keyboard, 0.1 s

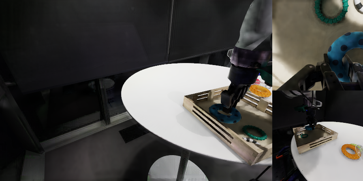R 331 303 390, 0 100 1, -86 0 -50, 29. Camera 360, -2 48 88, 100 4 0

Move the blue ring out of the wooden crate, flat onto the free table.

> a12 r4 w3 x29
